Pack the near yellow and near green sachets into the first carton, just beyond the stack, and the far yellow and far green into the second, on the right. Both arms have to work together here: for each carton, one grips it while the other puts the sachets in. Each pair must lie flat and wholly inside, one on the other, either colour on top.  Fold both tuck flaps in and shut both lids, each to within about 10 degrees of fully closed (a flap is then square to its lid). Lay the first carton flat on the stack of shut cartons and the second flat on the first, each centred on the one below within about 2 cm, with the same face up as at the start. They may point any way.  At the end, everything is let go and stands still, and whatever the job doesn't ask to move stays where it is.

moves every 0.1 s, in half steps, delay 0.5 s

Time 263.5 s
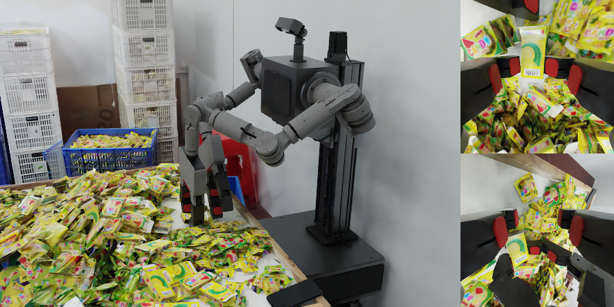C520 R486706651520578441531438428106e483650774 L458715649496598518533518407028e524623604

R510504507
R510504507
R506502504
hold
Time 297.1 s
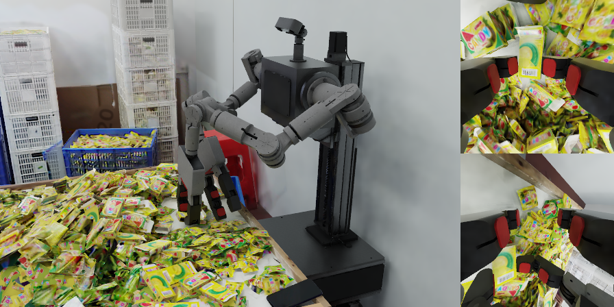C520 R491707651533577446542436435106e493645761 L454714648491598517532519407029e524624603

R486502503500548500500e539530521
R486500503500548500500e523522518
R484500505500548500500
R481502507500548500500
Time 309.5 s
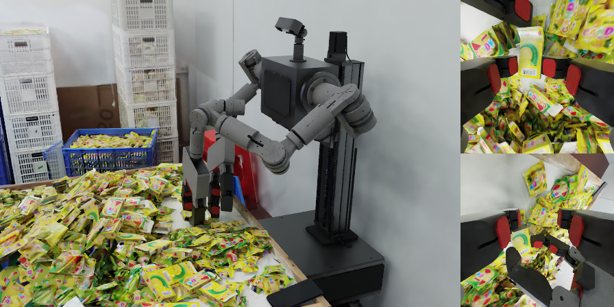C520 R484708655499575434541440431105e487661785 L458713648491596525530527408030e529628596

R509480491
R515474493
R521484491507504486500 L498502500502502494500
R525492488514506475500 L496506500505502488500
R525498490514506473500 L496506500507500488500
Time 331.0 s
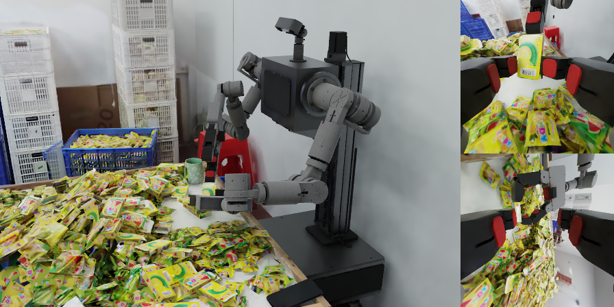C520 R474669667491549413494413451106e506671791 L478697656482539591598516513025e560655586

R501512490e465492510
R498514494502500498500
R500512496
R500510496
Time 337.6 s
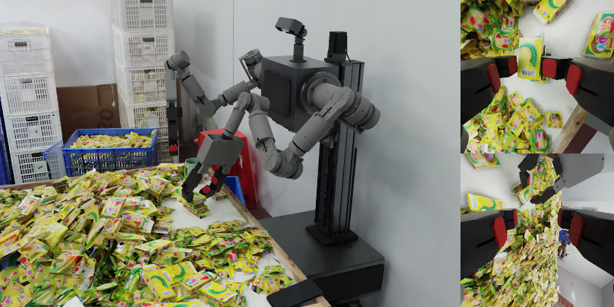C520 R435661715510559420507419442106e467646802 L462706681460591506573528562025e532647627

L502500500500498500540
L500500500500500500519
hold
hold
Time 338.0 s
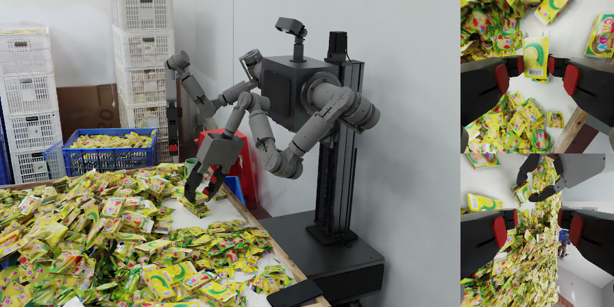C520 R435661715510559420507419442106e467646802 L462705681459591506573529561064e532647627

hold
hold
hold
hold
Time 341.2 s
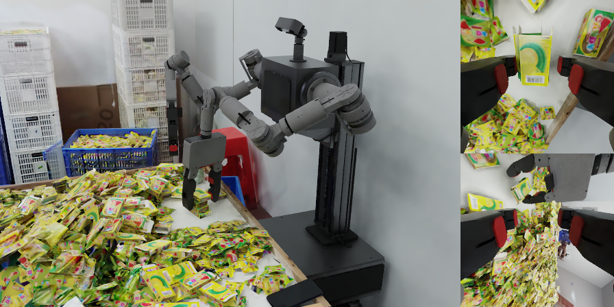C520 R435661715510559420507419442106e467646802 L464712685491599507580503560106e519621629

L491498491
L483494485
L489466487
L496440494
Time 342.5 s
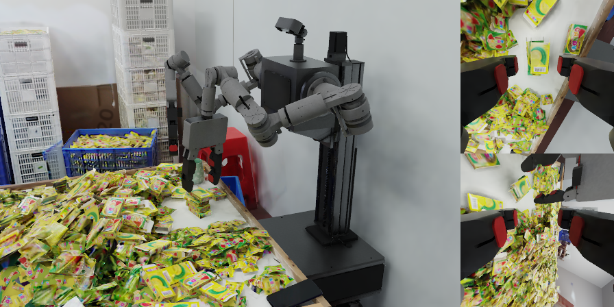C520 R435661715510559420507419442106e467646802 L465690682489599510582503557106e517609623

L505494488
hold
hold
hold
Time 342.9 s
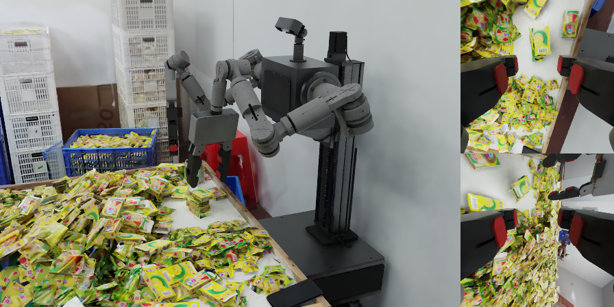C520 R435661715510559420507419442106e467646802 L473678666486597519589504546106e521614606

hold
hold
hold
hold
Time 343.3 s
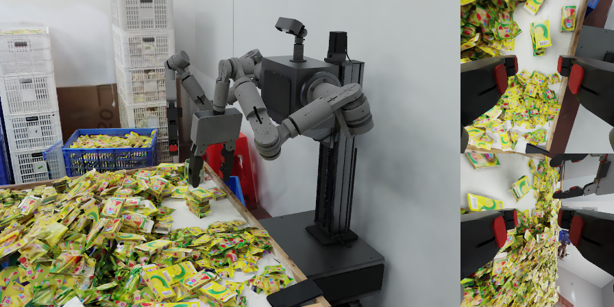C520 R435661715510559420507419442106e467646802 L474677660486597520590503544106e523615600

hold
hold
hold
hold
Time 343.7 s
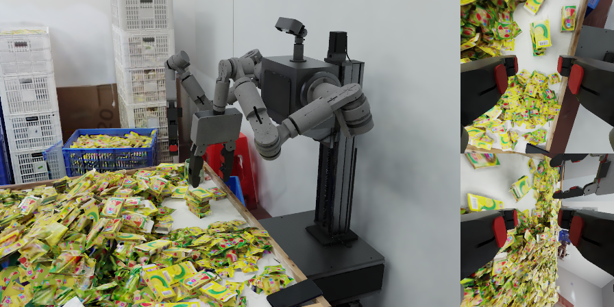C520 R435661715510559420507419442106e467646802 L474677660486597520590503544106e523615600

hold
hold
hold
hold
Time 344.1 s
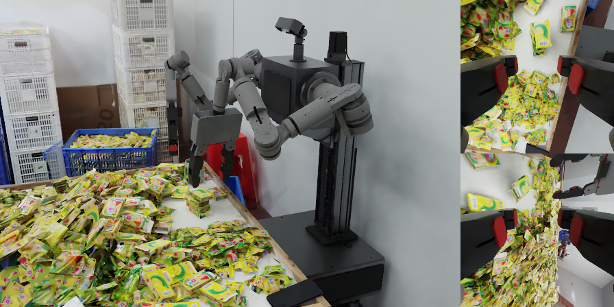C520 R435661715510559420507419442106e467646802 L474677660486597520590503544106e523615600

done
